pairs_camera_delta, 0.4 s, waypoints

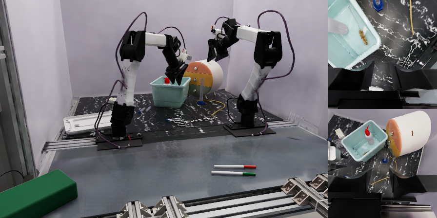R 279 -289 1394, -48 24 84, 84 -16 52, 58. L 73 -155 1362, 43 67 60, 64 25 -73, 48. Camera 456, 0 -95 -31

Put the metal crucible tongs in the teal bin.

R: position x=+0 y=+0 z=+0 | L: position x=+37 y=+114 z=-127 rotation rx=-3.8 ry=+15.6 rz=+10.9 grip=+1
